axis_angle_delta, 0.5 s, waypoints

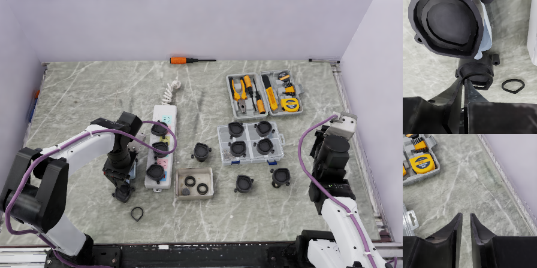R 305 -380 164, 88 -37 -29, -37 -93 7, 10. L 222 226 46, 3 7 -100, -31 -95 -8, 4. Camera -160 -4 976, 51 -2 -86, -1 -100 1

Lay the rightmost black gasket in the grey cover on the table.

right position: -0.1 0.1 0.0; rotation: 0.01 0.59 0.80 0.6; gripper: 1.0
left position: -0.2 0.4 -0.8; rotation: 0.38 0.92 0.02 2.5; gripper: 0.0
